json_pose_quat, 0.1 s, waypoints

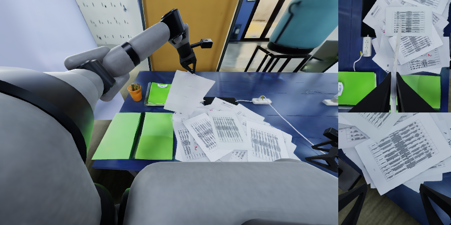R 257 -580 155, 42 29 -86, 58 -81 1, 89. L 576 -53 394, 7 -47 -88, -100 1 -8, 8. Base. Camera 63 59 640, 68 1 -73, 0 -100 -1
{"right": {"position": [0.257, -0.580, 0.155], "rotation": [0.077, -0.917, -0.296, -0.255], "gripper": 0.089}, "left": {"position": [0.576, -0.053, 0.394], "rotation": [0.142, 0.676, -0.696, 0.197], "gripper": 0.008}, "base": [0.000, 0.000, 0.000]}

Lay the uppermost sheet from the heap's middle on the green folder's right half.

{"right": {"position": [0.253, -0.577, 0.151], "rotation": [0.084, -0.911, -0.313, -0.255]}, "left": {"position": [0.591, -0.003, 0.396], "rotation": [0.156, 0.667, -0.700, 0.203], "gripper": 0.000}, "base": [0.000, 0.000, 0.001]}
